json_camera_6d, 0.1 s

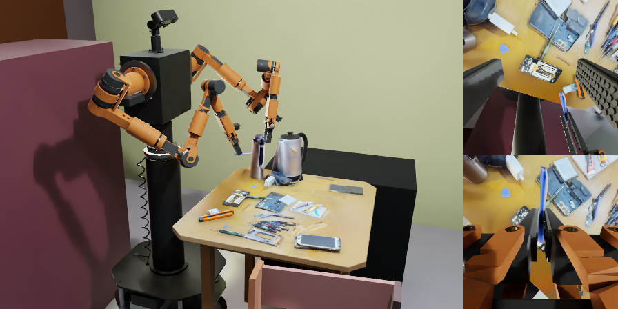R 29 -15 1935, 39 80 45, 34 33 -88, 5. L 158 -60 1988, -12 97 22, 6 23 -97, 73. Camera 890, 0 -94 -34
{"right": {"position": [0.029, -0.015, 1.935], "rotation": [0.854, -0.499, 0.147, 0.343, 0.327, -0.881], "gripper": 0.005}, "left": {"position": [0.158, -0.060, 1.988], "rotation": [0.991, 0.103, 0.084, 0.058, 0.231, -0.971], "gripper": 0.073}}

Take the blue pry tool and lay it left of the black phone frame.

{"right": {"position": [0.029, -0.012, 1.932], "rotation": [0.855, -0.497, 0.146, 0.340, 0.327, -0.882], "gripper": 0.000}, "left": {"position": [0.123, -0.041, 1.967], "rotation": [0.971, 0.125, 0.205, 0.168, 0.256, -0.952], "gripper": 0.073}}
